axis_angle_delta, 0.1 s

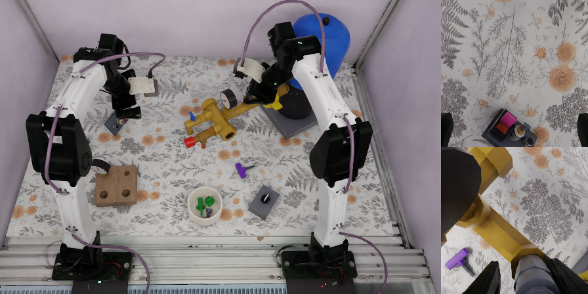R 425 -116 214, 14 47 -87, 95 -30 -1, 32. L 450 218 143, 22 -25 -94, -96 -20 -17, 92. Camera -161 4 956, 49 -4 -87, -1 -100 4

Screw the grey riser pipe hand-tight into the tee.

right position: 0.5 0.0 1.3; rotation: 0.57 -0.68 0.46 4.1; gripper: 0.0
left position: -0.8 3.3 -2.1; rotation: 0.59 0.24 -0.77 14.7; gripper: 9.3
